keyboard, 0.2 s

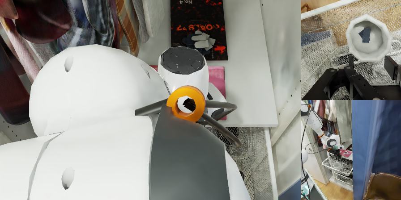R 51 874 284, 3 99 -13, -96 7 29, 54. Camera 869, -2 90 44, 100 2 0

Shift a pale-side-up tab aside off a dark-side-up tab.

> d13 r25 w36 i2 q1 x1
